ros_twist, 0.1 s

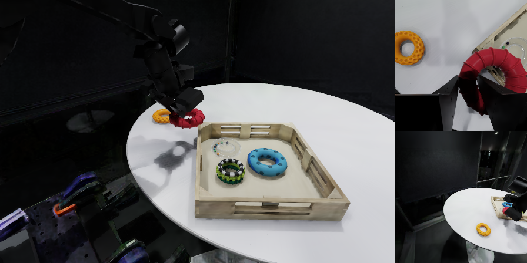R 462 112 97, 33 2 -95, 7 -100 1, 25. Camera 132 -323 367, 58 62 -52, 73 -68 -1

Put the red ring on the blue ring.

twist: {linear: {x: 0.163, y: -0.241, z: -0.011}, angular: {x: 0.00, y: -0.04, z: -0.22}}
gripper: {position: 0.011}
